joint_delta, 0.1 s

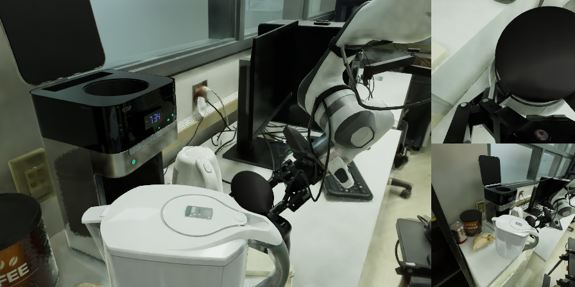R joints -16 23 -9 -136 111 144 28, 519 -166 164, 66 26 -70, 41 -91 6, 88. Camera 407 512 654, 31 -84 -44, -94 -35 0

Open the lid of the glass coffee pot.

R507397502422461523538500
